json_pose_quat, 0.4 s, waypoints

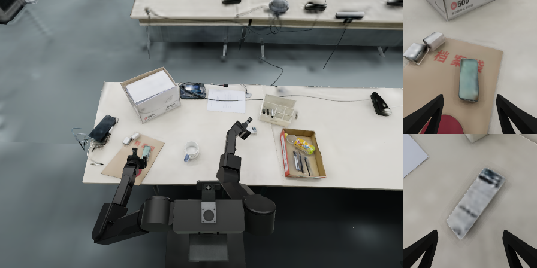R 612 -257 87, 45 -37 -81, -73 -67 -10, 77. L 399 408 127, 78 -7 -62, -8 -100 0, 64. Camera -127 28 1358, 49 0 -87, 0 -100 0
{"right": {"position": [0.612, -0.257, 0.087], "rotation": [0.079, 0.864, -0.397, 0.299], "gripper": 0.077}, "left": {"position": [0.399, 0.408, 0.127], "rotation": [0.020, 0.899, -0.038, 0.436], "gripper": 0.064}}

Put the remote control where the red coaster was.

{"right": {"position": [0.619, -0.252, 0.071], "rotation": [0.078, 0.868, -0.396, 0.288]}, "left": {"rotation": [0.023, 0.900, -0.038, 0.433], "gripper": 0.065}}
